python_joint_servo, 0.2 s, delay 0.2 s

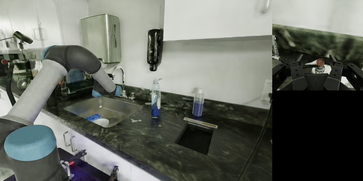R joints -160 -40 80 -186 -96 4, 794 401 79, 81 18 -56, 22 -98 0, 55. Camera -109 -457 410, 79 54 -28, 56 -83 -1
arm.servo_j([-2.795, -0.703, 1.404, -3.247, -1.677, 0.074])
arm.gripper.move(0.055)

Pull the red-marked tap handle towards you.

arm.servo_j([-2.790, -0.794, 1.515, -3.264, -1.683, 0.076])
